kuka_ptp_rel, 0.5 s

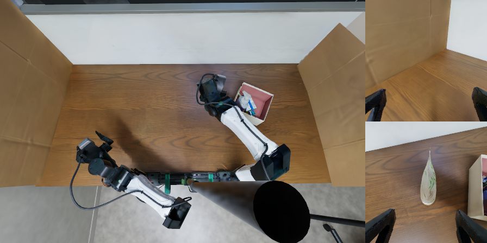R joints 31 93 79 -38 34 36, 411 -122 232, 72 -23 -66, -29 -96 1, 63. L joints 58 17 13 -1 15 1, 167 447 237, 71 70 -9, 70 -71 0, 92. Camera 21 39 903, 33 -1 -95, -1 -100 0

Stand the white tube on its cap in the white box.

R: PTP_REL {A1 -4.98, A2 7.13, A3 -2.12, A4 11.64, A5 -2.48, A6 -4.12}
R: GRIP(62.8)
